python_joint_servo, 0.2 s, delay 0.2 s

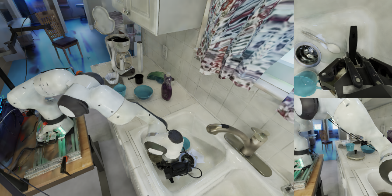R joints -48 63 6 -74 -10 136 -120, 524 -504 -148, -3 -2 -100, -99 12 2, 22. Camera 276 -752 739, 31 66 -68, 91 -42 0
arm.servo_j([-0.840, 1.101, 0.110, -1.287, -0.172, 2.368, -2.098])
arm.gripper.move(0.022)

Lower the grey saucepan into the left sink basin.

arm.servo_j([-0.859, 1.127, 0.134, -1.243, -0.164, 2.358, -2.146])
arm.gripper.move(0.000)
